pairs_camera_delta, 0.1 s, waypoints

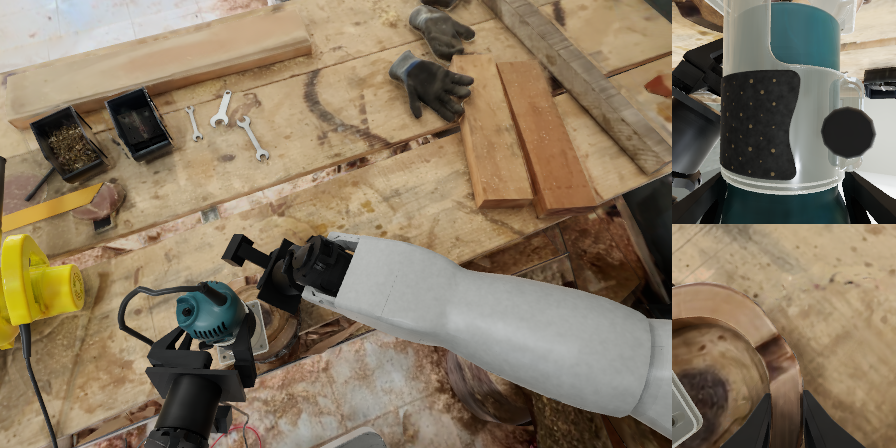R -118 100 640, -51 21 84, 33 -85 42, 19. L -157 133 489, 4 -63 78, -100 -2 3, 71. Camera 678, 0 -43 -90

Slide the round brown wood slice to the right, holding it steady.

R: position x=+1 y=-1 z=+2 rotation rx=+0.0 ry=-0.3 rz=+0.0 grip=-19 | L: position x=+1 y=+4 z=+4 rotation rx=-0.4 ry=+0.1 rz=+0.1 grip=-41
